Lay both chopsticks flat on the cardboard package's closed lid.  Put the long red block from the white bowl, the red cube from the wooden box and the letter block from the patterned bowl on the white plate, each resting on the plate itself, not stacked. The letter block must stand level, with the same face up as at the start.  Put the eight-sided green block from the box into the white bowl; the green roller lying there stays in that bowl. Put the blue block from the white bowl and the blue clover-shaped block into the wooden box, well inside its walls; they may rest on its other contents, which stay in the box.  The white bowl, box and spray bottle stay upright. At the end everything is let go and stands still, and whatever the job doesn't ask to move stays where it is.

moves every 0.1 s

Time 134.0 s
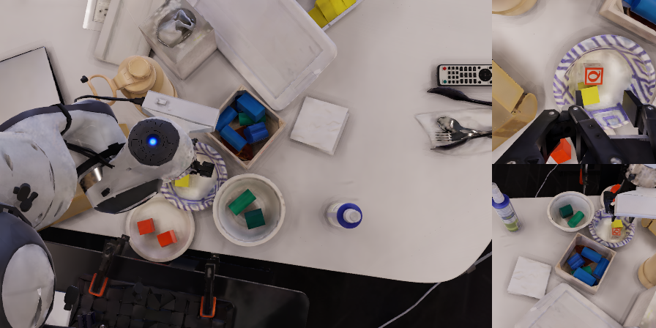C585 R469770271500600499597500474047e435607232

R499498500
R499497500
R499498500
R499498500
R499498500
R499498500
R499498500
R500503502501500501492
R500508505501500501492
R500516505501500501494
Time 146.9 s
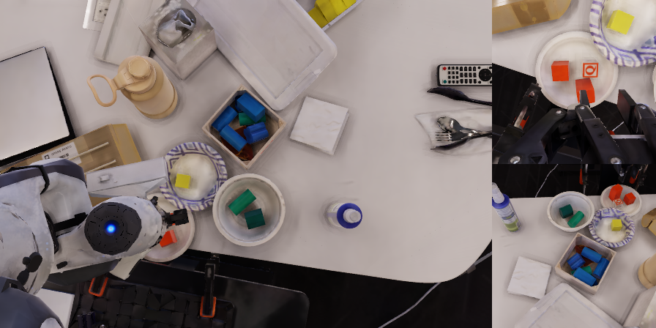C585 R458759242500600500598500522036e443593216

hold
hold
hold
hold
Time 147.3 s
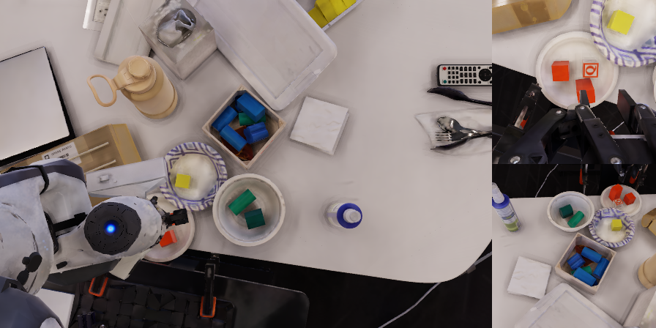C585 R458759242500600500598500522036e443593216

hold
hold
hold
hold
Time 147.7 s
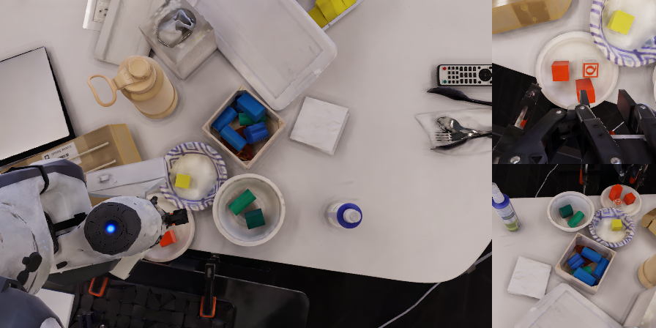C585 R458759242500600500598500522036e443593216

hold
hold
hold
hold
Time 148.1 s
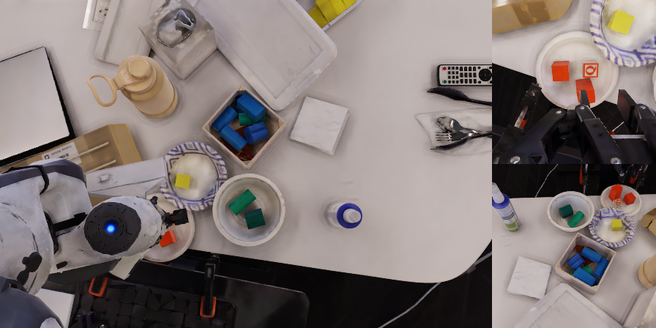C585 R458759242500600500598500522036e443593216

done
